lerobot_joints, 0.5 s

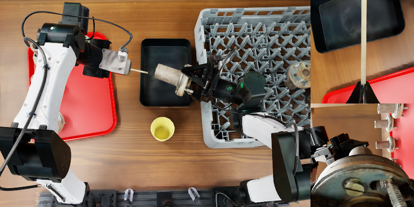R joints 5 95 32 62 -63 89, 336 -63 212, 35 94 -2, -3 0 -100, 92. L joints -4 106 98 -70 26 100, 385 140 203, 15 -45 -88, -93 24 -28, 4. Camera 42 30 909, 30 -1 -95, -3 -100 0
{"right_j1.pos": 5.0, "right_j2.pos": 95.0, "right_j3.pos": 31.7, "right_j4.pos": 61.5, "right_j5.pos": -63.2, "right_j6.pos": 89.0, "right_grip.pos": 97, "left_j1.pos": -3.9, "left_j2.pos": 106.3, "left_j3.pos": 97.8, "left_j4.pos": -69.6, "left_j5.pos": 25.6, "left_j6.pos": 99.9, "left_grip.pos": 4}

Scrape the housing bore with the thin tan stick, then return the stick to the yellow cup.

{"right_j1.pos": 5.0, "right_j2.pos": 95.0, "right_j3.pos": 31.7, "right_j4.pos": 61.5, "right_j5.pos": -63.2, "right_j6.pos": 89.0, "right_grip.pos": 55, "left_j1.pos": -5.0, "left_j2.pos": 111.4, "left_j3.pos": 107.1, "left_j4.pos": -74.0, "left_j5.pos": 27.7, "left_j6.pos": 106.3, "left_grip.pos": 0}
